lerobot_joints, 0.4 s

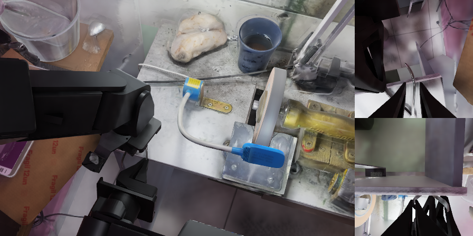R joints -64 0 105 -80 32 72 62, 507 42 13, 94 -1 -35, 2 100 0, 3. L joints -88 -174 45 60 -41 -24 56, 530 81 13, -13 2 -99, 23 97 0, 19. Camera 275 -99 723, 43 14 -89, 31 -95 0
{"right_j1.pos": -64.3, "right_j2.pos": 0.1, "right_j3.pos": 105.1, "right_j4.pos": -80.1, "right_j5.pos": 31.7, "right_j6.pos": 72.0, "right_j7.pos": 62.5, "right_grip.pos": 3, "left_j1.pos": -88.1, "left_j2.pos": -174.5, "left_j3.pos": 44.5, "left_j4.pos": 60.2, "left_j5.pos": -41.0, "left_j6.pos": -24.5, "left_j7.pos": 56.0, "left_grip.pos": 19}

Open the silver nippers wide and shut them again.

{"right_j1.pos": -64.3, "right_j2.pos": 0.1, "right_j3.pos": 105.1, "right_j4.pos": -80.1, "right_j5.pos": 31.7, "right_j6.pos": 72.1, "right_j7.pos": 62.5, "right_grip.pos": 0, "left_j1.pos": -88.1, "left_j2.pos": -174.3, "left_j3.pos": 44.6, "left_j4.pos": 60.3, "left_j5.pos": -41.0, "left_j6.pos": -24.9, "left_j7.pos": 55.9, "left_grip.pos": 0}
